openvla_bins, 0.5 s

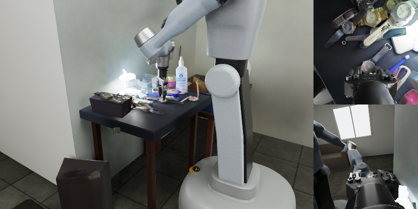R 56 -438 1491, -46 61 -64, -84 -8 53, 55. L 32 -42 1523, 0 92 40, -44 -36 83, 44. Camera 592, 0 -92 -40

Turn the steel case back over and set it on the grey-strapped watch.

128 128 128 128 128 128 138 129 129 130 128 128 128 92
